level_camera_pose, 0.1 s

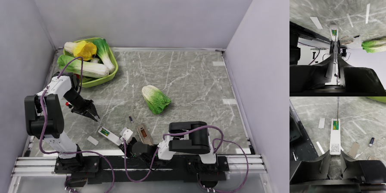R -92 950 294, -79 34 51, 54 0 84, 35. L -214 846 384, 45 84 -30, 52 2 85, 14. Camera 969, 2 86 51, 100 -3 0
R477738324421534551554500584035 L447712346545584470552502585014

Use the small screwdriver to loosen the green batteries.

R477738324421534551554500584023 L443714348551579465555501583000
